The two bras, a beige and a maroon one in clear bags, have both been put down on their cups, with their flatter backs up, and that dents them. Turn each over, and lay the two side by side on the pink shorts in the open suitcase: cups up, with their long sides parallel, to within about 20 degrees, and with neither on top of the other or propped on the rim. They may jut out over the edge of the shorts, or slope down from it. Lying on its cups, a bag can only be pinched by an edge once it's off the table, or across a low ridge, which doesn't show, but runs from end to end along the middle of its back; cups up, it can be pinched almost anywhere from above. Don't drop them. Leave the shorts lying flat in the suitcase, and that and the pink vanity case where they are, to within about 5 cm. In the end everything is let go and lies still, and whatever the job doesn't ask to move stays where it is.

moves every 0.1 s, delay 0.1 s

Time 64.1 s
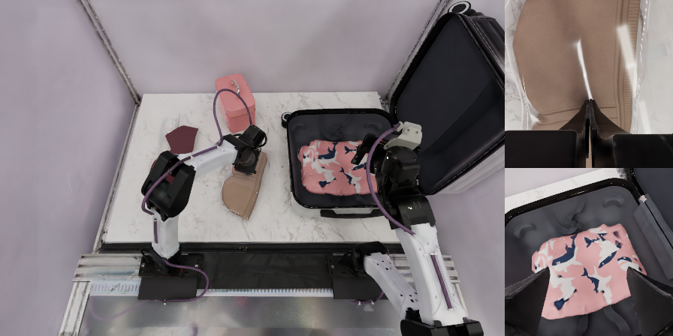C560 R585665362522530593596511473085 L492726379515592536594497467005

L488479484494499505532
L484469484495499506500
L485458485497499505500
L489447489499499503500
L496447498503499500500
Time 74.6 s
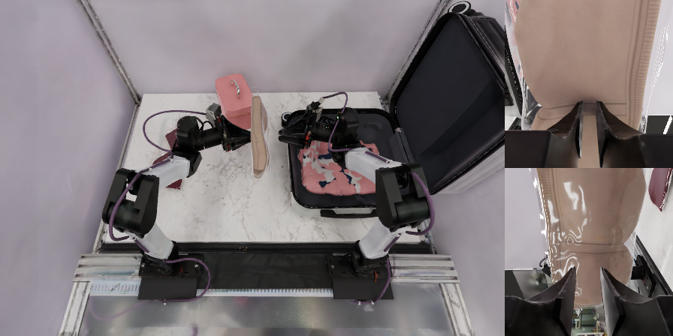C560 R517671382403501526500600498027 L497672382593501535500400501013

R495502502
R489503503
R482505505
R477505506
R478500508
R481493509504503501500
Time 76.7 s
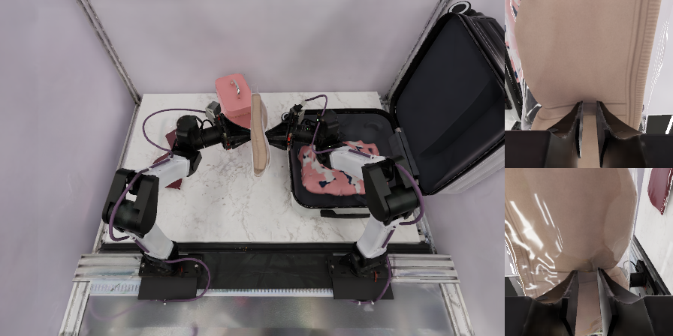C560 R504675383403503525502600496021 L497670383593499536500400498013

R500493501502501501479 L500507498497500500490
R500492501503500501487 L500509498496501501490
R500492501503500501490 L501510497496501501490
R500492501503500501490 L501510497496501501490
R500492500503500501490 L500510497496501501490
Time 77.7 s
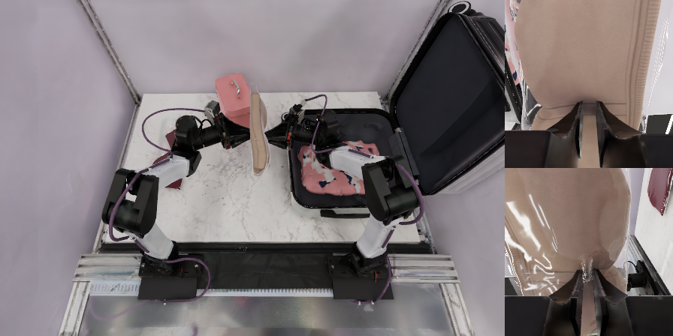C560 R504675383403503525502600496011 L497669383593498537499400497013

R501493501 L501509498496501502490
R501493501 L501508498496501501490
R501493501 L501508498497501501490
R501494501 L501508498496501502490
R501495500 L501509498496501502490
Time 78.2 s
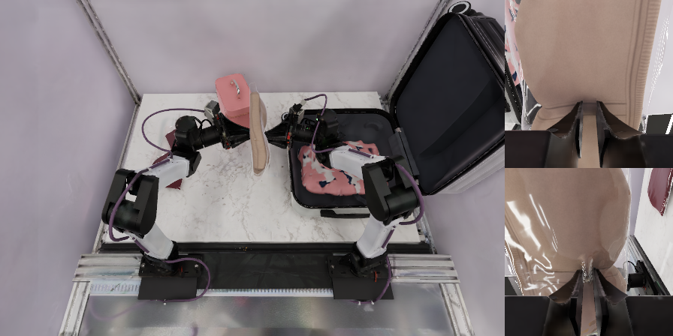C560 R503674383403503525502600497011 L497669383593497537498400496013

R501495500 L501510498496501502490
R501496500 L501510498496502502490
R501496500 L502510498496502502490
R500496499 L501510498496502502490
R500496499 L501510498496502502490
R500497499 L501510498496502502490
R500497500 L501510498496502502490
R500497500 L502510498496502502490
R500497500 L502511498495502502490
R501498500 L502511498495502502490
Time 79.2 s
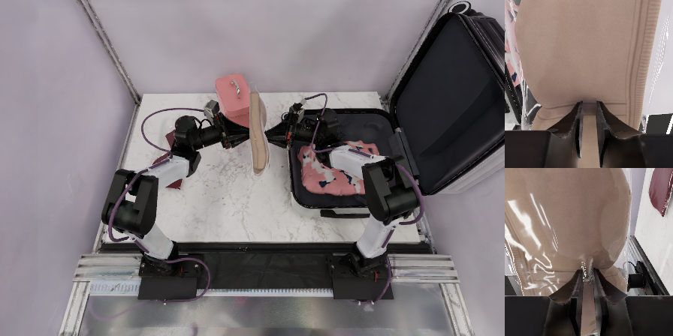C560 R503674383403502525502600498011 L497668383593496537498400495013

R500498500 L502511498495502502490
L502511498495502502490
L502511498495502502490
L502511498495502502490
L501507499497501501490
L500502500499500500490
L500502500499500500518
L500503500498500500518
L500504500498500501516
R500505498496500499490 L501503500
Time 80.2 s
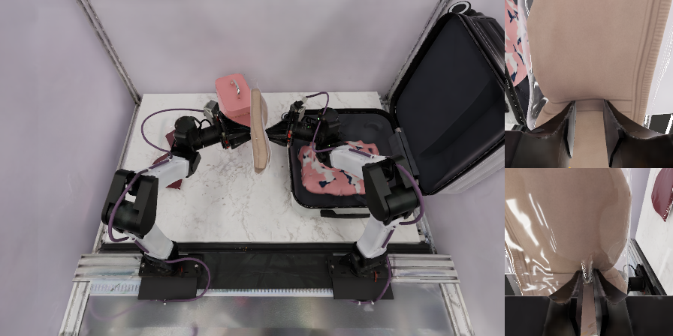C560 R504672384404500527500600501011 L496668383593496538498400496030

R499506497496499499490 L501503500
R500506497496499499490 L501503500
R499506497496499499490 L501503500
R510507498496499494490 L492502499500500501508
R521507498496499490490 L484502497500501502508
R542509500497499482490 L469503496501501508506
R559510502499499475490 L458500495504502514500
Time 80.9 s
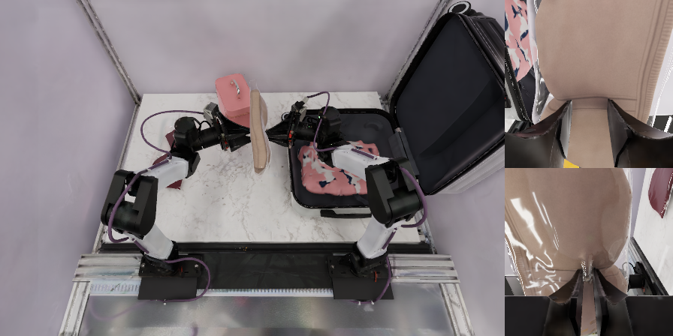C560 R506672384404504527504600499011 L495671382593500536500400500038

R578519503498499468490 L446500500506502521500
R585544495490497461490 L442492503511503525500
R590569488480495455490 L443489509514506528500
R601579485475495451490 L444497511514507530500
R617575485475496447490 L445510511510508531500
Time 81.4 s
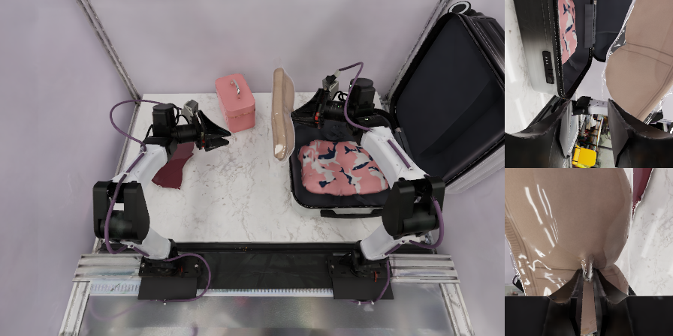C560 R527659390411524538532594516011 L473674385589528535531405499038

R633573485475497443490 L445523513506507532500
R642572478474496440490 L444527515506506534500
R647570470472495438490 L441523518508505535500
R649569464470494438490 L439519521510505536500
R648568459469494439490 L436518525511505536500
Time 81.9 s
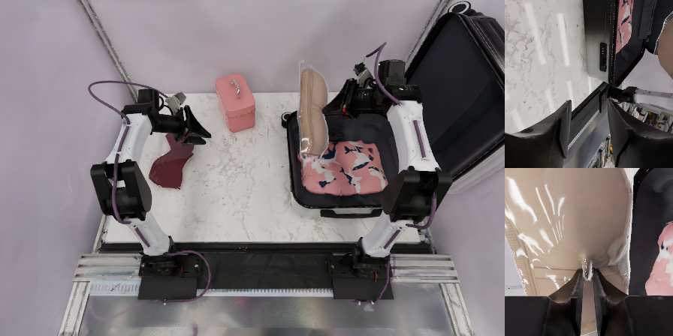C560 R560664399437560550572569509011 L455684389577558527561421495038

R639574455467493443490 L435520527510505537500
R621580453465493450490 L434520529510504537500
R584597454465493461490 L434522530511503538500
R560605463468492467490 L433523531511503538500
R537613471473492478490 L434526533512502538500
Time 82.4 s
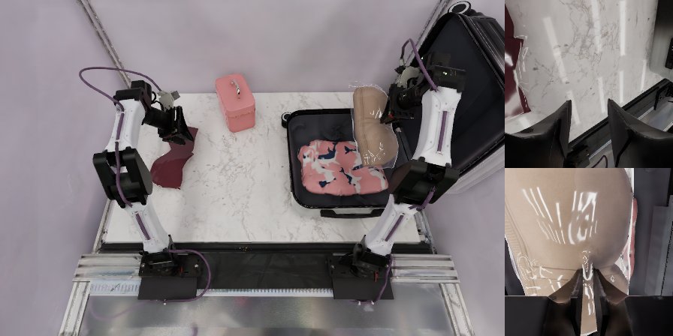C560 R604681393491591540599512495011 L437696394552583522585450486038

R523603478481493487490 L435529537513502538500
R511584485488493494490 L444531536514501536500
R504572487490494498490 L452533536515501534500
R500560486490494501490 L464528533514500529500
R496555482489494503490 L474518534515500524500
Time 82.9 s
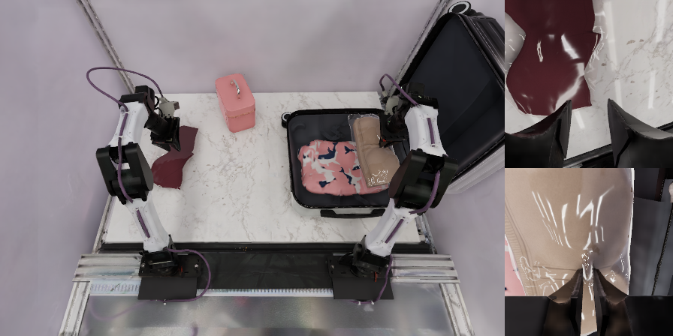C560 R611705393504594535600497495011 L422712395522596518596482479038

R494546477487494504490 L482503537517499518500
R492541473485494505490 L485494536516498512500
R492536470484494505514 L485488534516497509500
R491535468483494505512 L486486532515496507500
R490536466482494506511 L488486530514496506500
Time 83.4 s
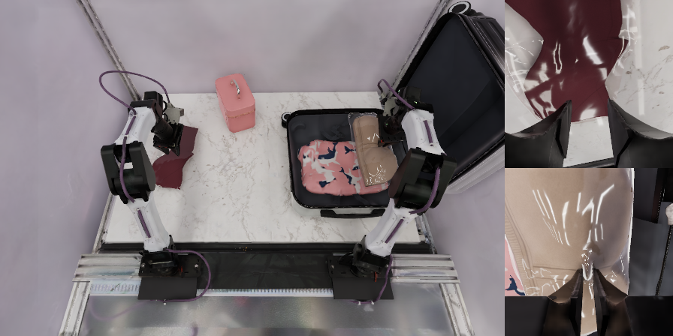C560 R612707397506592539600496495022 L420716397512597520597493476038

R490537464481494506500 L489486529514496505500
R490534465482495506500 L491486527513497504500
R490528470484496505500 L493486523511497502500
R492521477487498505500 L495487519509497501500
R493516484490499504500 L497488514507498500500
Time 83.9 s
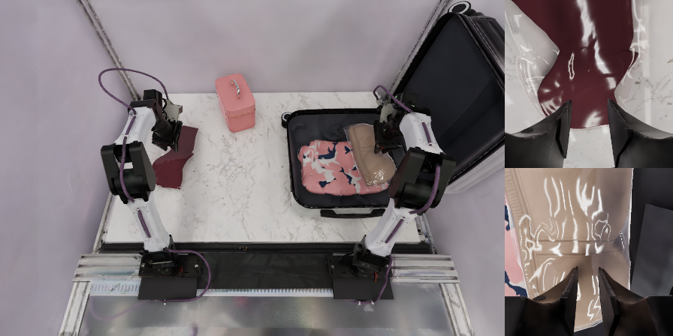C560 R611713391503595531600497500023 L418715402508596528597499477038

R494513487492500504500 L499491509505499500500
R496508491494500503500 L500494503
R497504493496500502500 L500496500
R498503495497501501500 L500496499
R499501498 L501496499
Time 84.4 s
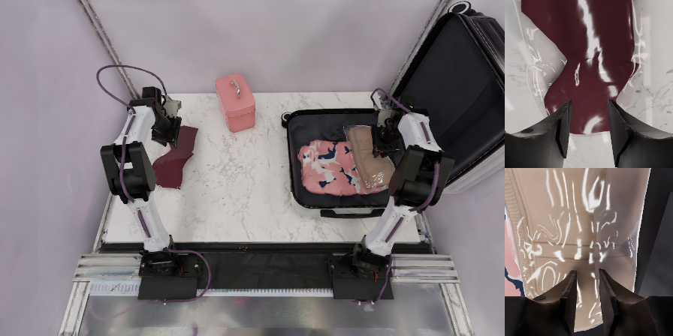C560 R610716388500597525600499501023 L418714404507595532597500477038

L501496499
L501498499
hold
L501501498
L501502498
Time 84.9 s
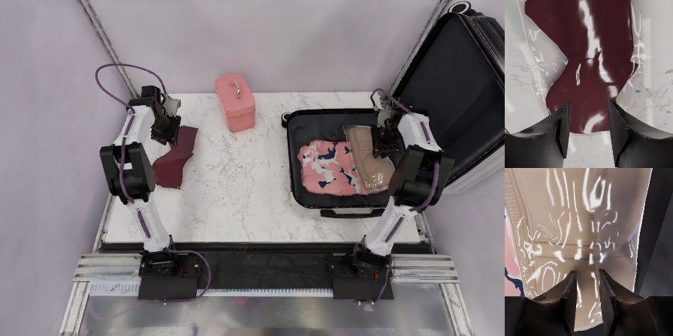C560 R610716388500597524600500501023 L418712405507594533597500477038

L501502498
L501502498
L500502498
L500502498
L501501498
L501501499
L501501499
hold
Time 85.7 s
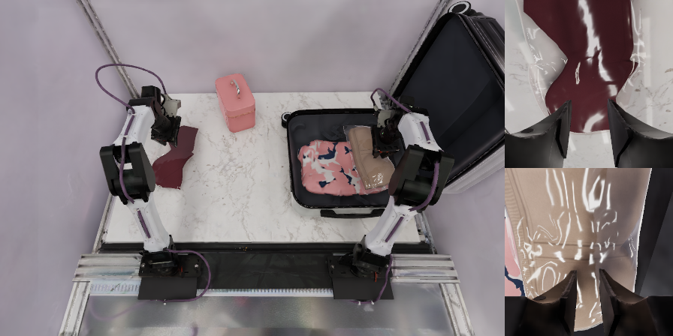C560 R610716388500597524600500500023 L418713404507594532597500477038

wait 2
R501490500 L500507503
R501480500 L500514506500499500500
R501461499 L500526510
R501443501 L500539514500498500500
R502429503505499499500 L499549512
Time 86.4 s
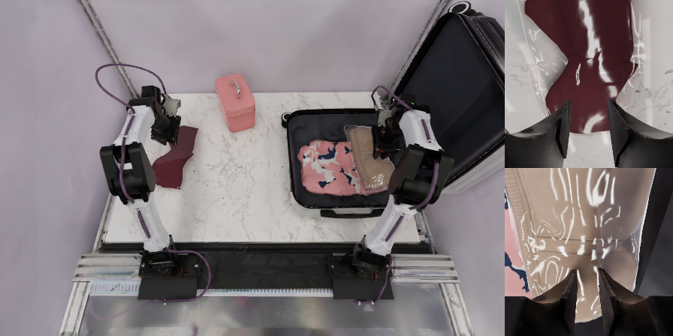C560 R609710386499598519600502500023 L418713406507594534598501478038

R502426502506499498500 L499557507498498500500
R501440498504499499500 L499552502497498500500
R500454495 L499543502
R499474496 L499533503499498500488
R500485499 L499528502499499500488
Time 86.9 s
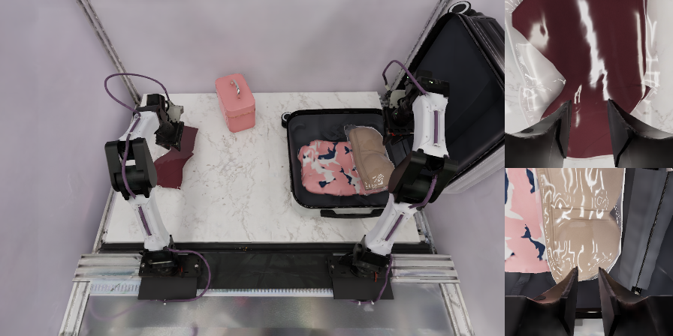C560 R609690386499598521600501500023 L417725408507594534598500479035

R501490502503499499500 L499525500498499500485
R502489506506499499500 L499524497497499500493
R503487509508499498500 L500524496497499500495
R503487511509499498500 L500524495496499500500
R503487511509499498500 L500523495496499500500
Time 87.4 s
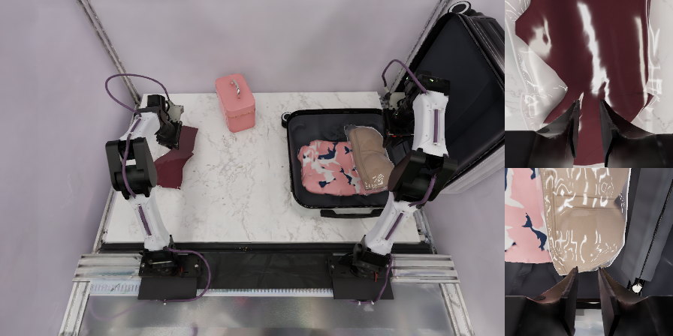C560 R609690384498599517600502500023 L417726409507593535598500480021

R503487510508499498500 L500520495496499500500
R502488508507499498500 L499513497498500501479
R501490505505499499500 L499511496498500501479
R500493501503499499500 L499510495497500501487
R500495499 L499509495497500501488
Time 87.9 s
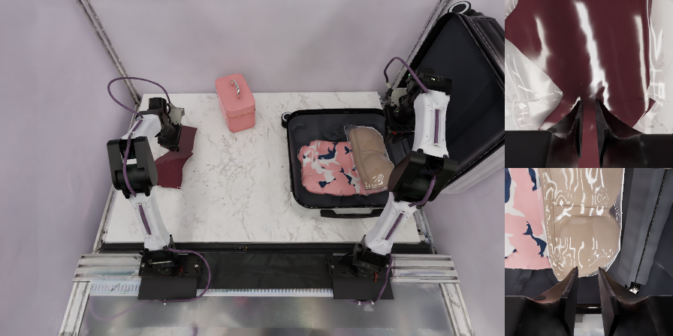C560 R609688387500597523600500500023 L417729409507594535598500480013

R500497499 L499509495497500501488
L499508495
L499509495
R500502499 L499509495
R500502499 L499509495
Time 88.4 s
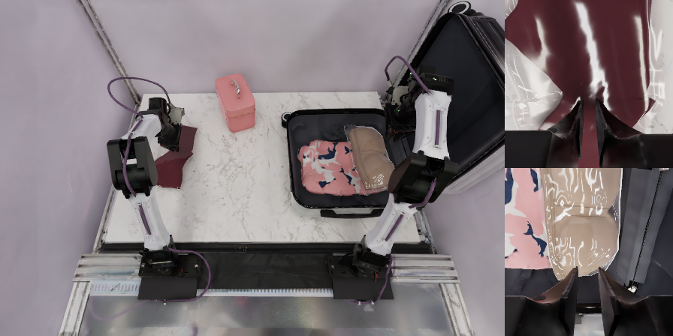C560 R609687387500597524600500501023 L417729409507593535598500480013

R500502499 L499509495
R500502499 L499508495
R500502499 L499509495
R500502499 L499508495
R500502499 L499509495
R500502499 L499509495
R500502499 L499508495
R500502499 L499509495
R500502499 L499508495
R489500498 L502498494
R479498497 L505487493
R460493495499500507500 L512466491497499496490
R443489492499501513500 L518445488497499492490
R430485488499502524500 L532427485497497480490
R424482485499503533500 L545413485500496470490
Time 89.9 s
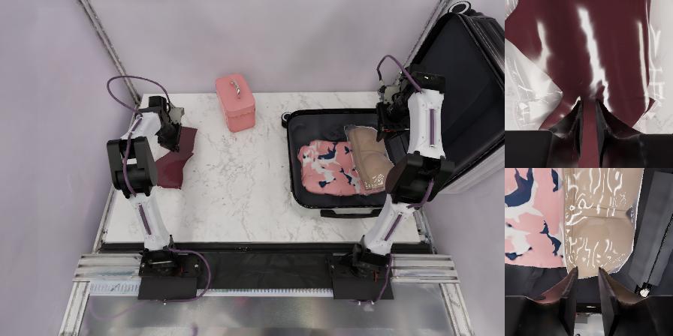C560 R598685387492597525600507503023 L420724407511595530598494482013

R421481484498503539500 L559409481501495462490
R418482484497503543500 L567409475502495457490
R414482485497501545500 L575415472502494455490
R412480487497501546500 L579420471502494453490
R412476491500501546500 L583429468501494452490
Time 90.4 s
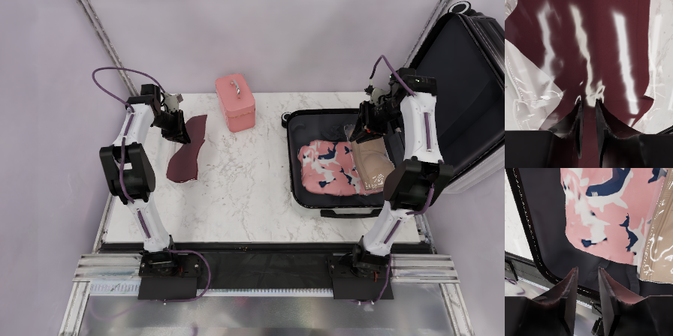C560 R572681382451584523586550499023 L439703401547582532588453492013

R414473495501502546500 L588434471502495452490
R415472497502502547500 L589434476504495452490
R416471500503501547500 L587431480506495451490
R417472503503501548500 L584427483508494451490
R419471506504501548500 L581424485509494451490
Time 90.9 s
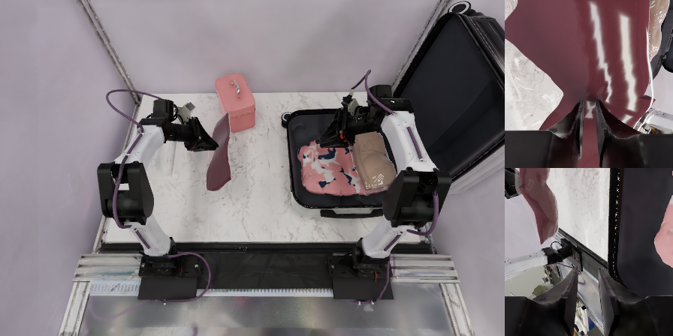C560 R542678378418552524552585494023 L470695387578552534554416506013

R426470509505500545500 L574422488510494453490
R430469510506500544500 L567421491511494455490
R437470507506499540500 L555425492512495461490
R441471501506498537500 L544428492513495466490
R453473497505498530500 L526435498513495476490
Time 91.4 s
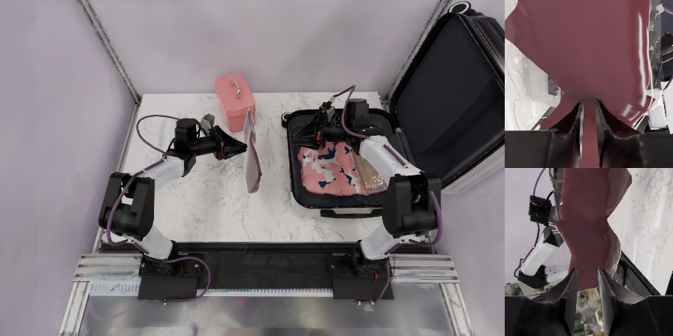C560 R524675382407522528521598494023 L494685381590518540515402511013

R466479496504497524500 L510446504513495484490
R478485496503498517500 L501458507511496490490
R489489499502499511500 L499468504509497494490
R496491500503500507500 L499474503508498496490
R497497499502500504500 L499477502508498497490
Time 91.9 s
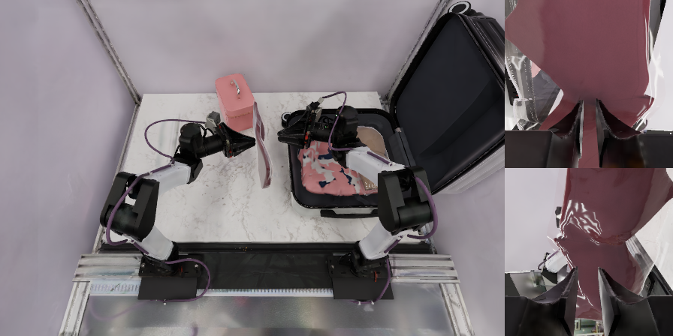C560 R516669381404503527502600498023 L498677381590506543503400507013

R497503499 L499478501508499497490
R497507499 L499480501507499498490
R497508499 L499483500506500498490
R497507499 L500487500504500499490
R498503499 L500491501
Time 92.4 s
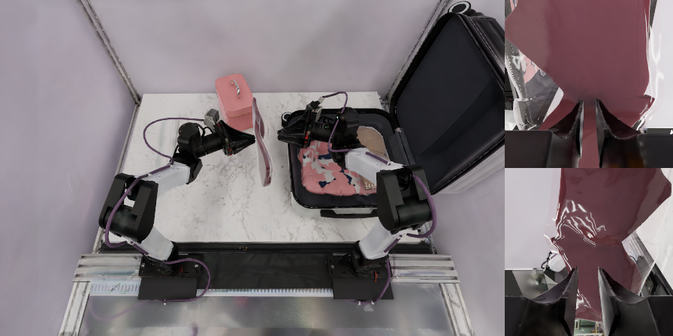C560 R516670381404501526500600499023 L497673381590502544501400502013

L501496501
hold
hold
hold
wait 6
R495502500
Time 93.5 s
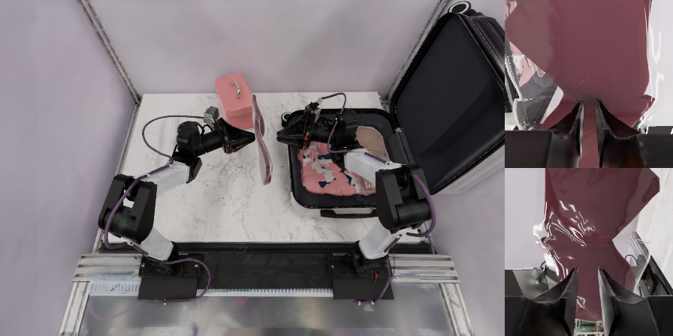C560 R516670381403501526500600498023 L497671382590500544500400500013

R490503500
R484506500
R480507501
R480507504
R482504505
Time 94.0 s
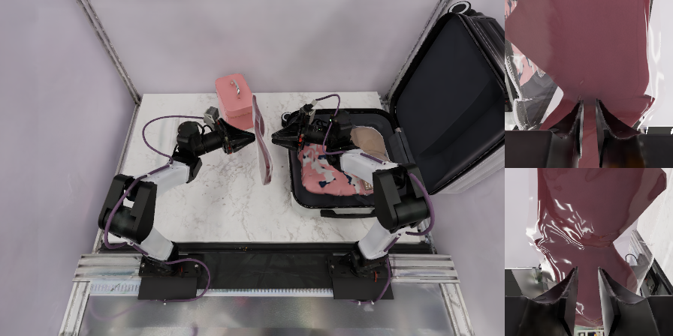C560 R510672379403502524501600497023 L497672382590501544500400501013

R485500506
R486496507503502501500
R488494507503502501500
R489493507503502501500
R491491507504502501500
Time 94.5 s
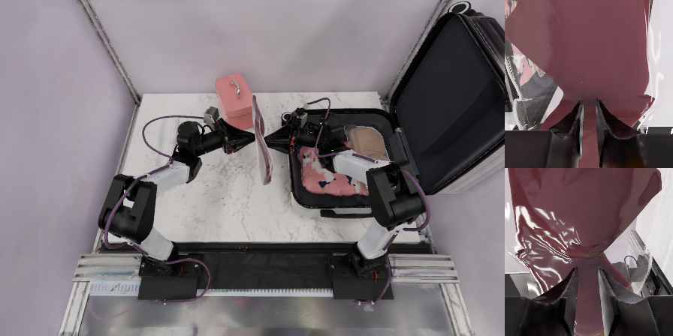C560 R505675379403503525502600495023 L497672382590501544500400501013

R493490507504502501500
R495491507504501501500
R497491507503501501500
R497492506503501501500
R497493506503501501500
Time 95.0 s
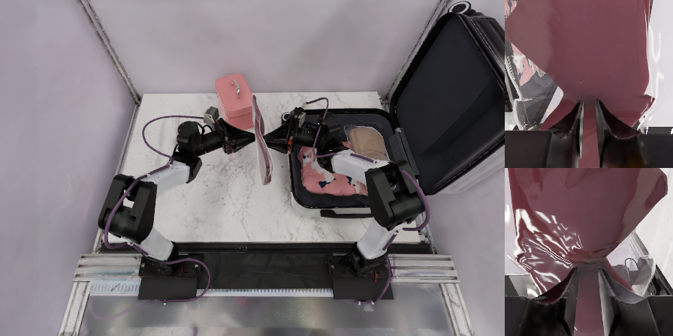C560 R504674379403503526502600496023 L497672382590501544500400501013

R497493506503501501500
R498494505
R499496503
R500497501501500501477
R500498501501500501477
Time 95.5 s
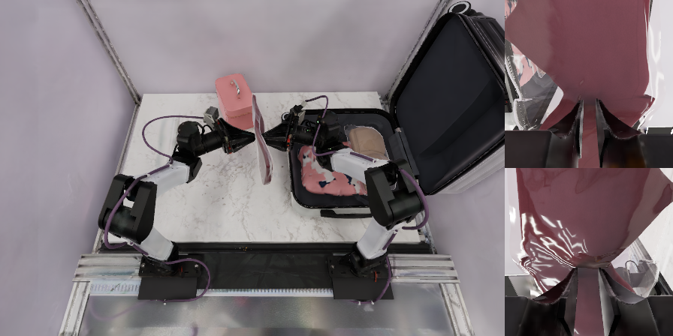C560 R503673381403502526501600497019 L497672382590501544500400501013

R500498501501500501486
R500498500501500501490
R500497500501500501490
R501497500501500500490
R501497500
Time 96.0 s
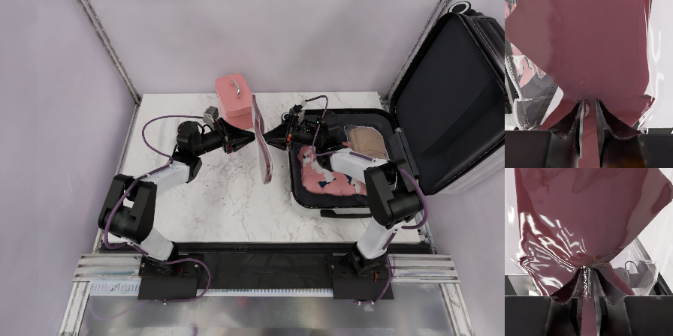C560 R503673381403502526501600498011 L497671382590500545500400500013

R501498500
R501498500
R501498500
R501498500
R501498500
R500498500
R500498500
R500498500
R500498500
hold
hold
hold
L500501499499500500518
L500502499499500500518
L500502499499500500516
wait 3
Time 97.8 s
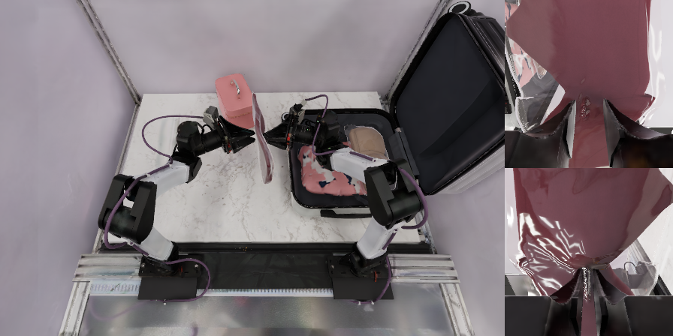C560 R503672381404501526501600499011 L497671382590500544500400500029

hold
R507501500499500496490 L493502498499500500509
R513501500499500492490 L487502497500500500509
R525502501500499483490 L477502492500500500507
R536504502500499476490 L467499489
R547509502499498468490 L458497486
R553519497496497463490 L454496485
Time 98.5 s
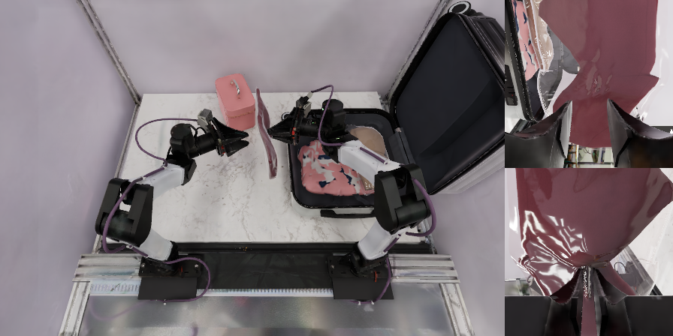C560 R511667386406516530518598505011 L489672380589501545500400501038

R555531491493496459490 L457498484
R559538487490496456490 L462501484
R563542488489496453490 L472502485499503500500
R566547488487497452490 L479503487498503500500
R566554486485497452490 L488503491498503500500
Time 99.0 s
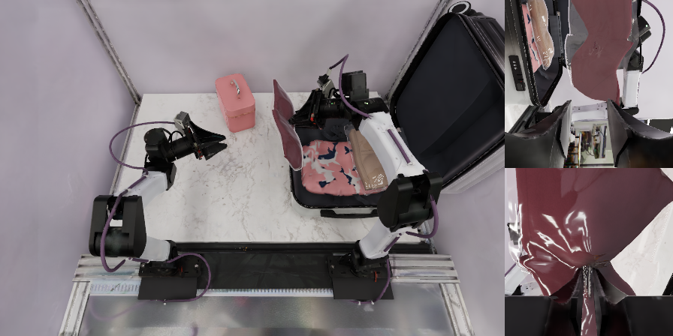C560 R529665390422552535559580510011 L474670376589499546500400499038

R564556482484497454490 L494504494
R561556483485498455490 L498504497
R561553486487498456490 L498504498
R556556488488499457490 L498504500
R551558491490499457490 L498504500
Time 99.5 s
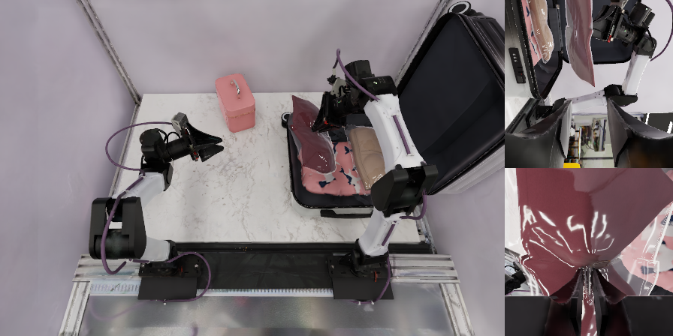C560 R549677389459586532591541505011 L473670374590499543499400499038

R539565492491499460490 L498504501
R529572491491499462490 L498503501
R518579491491499472490
R513577495494499482490
R511569500497500490490
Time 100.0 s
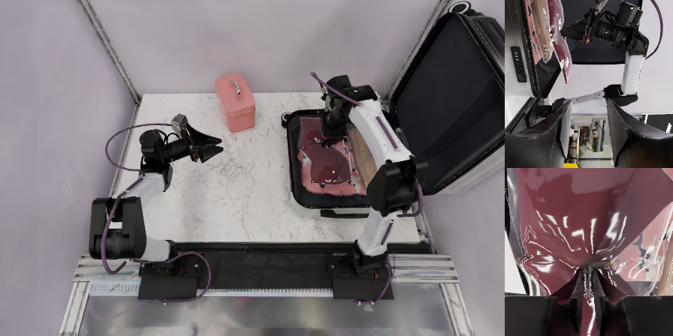C560 R557698386494596526600505505011 L472671374590500544499400501038

R508561501498500495490
R505547502499500497490
R504540501
R504531498497500498490
R504526494496500498490
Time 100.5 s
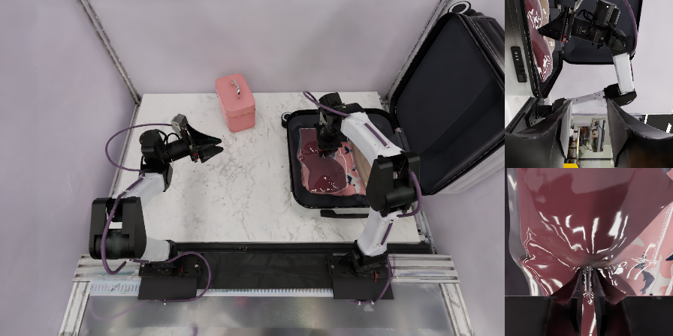C560 R558711388496596529600502505011 L472671374590500544499400501038

R505523491494500498514
R505522489493500497512
R506521487492500497511
R506521486492500497500
R506520487492499497500
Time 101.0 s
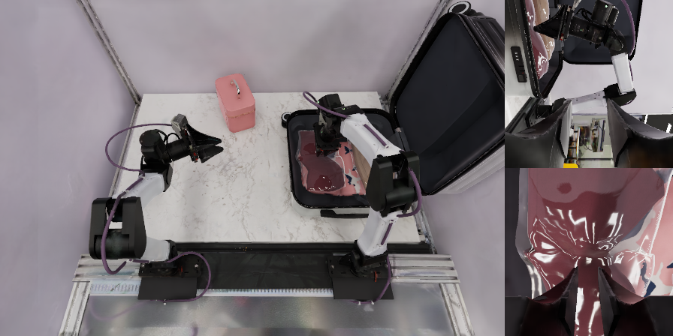C560 R558712389497595530600502505022 L472671374590500544499400501038

R504516490493499498500
R503510494496500499500
R503507494496500499500
R503506493496500499500
R503505493496500499500
